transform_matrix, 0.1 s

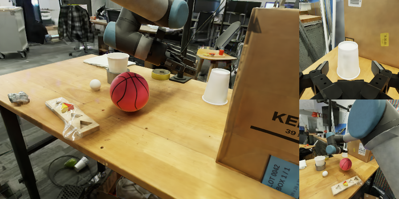R 744 -132 113, 47 -82 -31, -87 -50 0, 85. Camera 115 -371 312, 76 48 -44, 56 -83 6
matrix: 0.157 -0.867 0.473 0.744 -0.269 -0.498 -0.824 -0.132 0.950 0.002 -0.312 0.113; gripper: 0.085

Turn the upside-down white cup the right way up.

matrix: 0.155 -0.869 0.469 0.749 -0.268 -0.494 -0.827 -0.141 0.951 0.002 -0.310 0.104; gripper: 0.077
